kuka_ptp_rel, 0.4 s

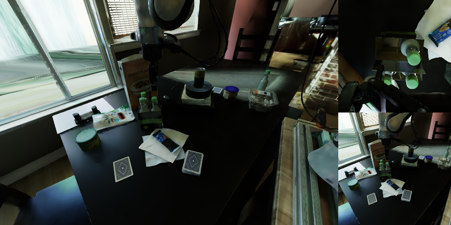R joints -35 29 43 -112 -28 134 -16, 624 53 222, 5 -1 -100, -64 76 -4, 89. Camera 249 431 463, 51 -63 -59, -80 -60 -4

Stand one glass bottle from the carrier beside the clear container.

PTP_REL {A1 0.24, A2 0.23, A3 -0.02, A4 0.38, A5 -0.13, A6 -0.31, A7 -0.06}
GRIP(88.8)
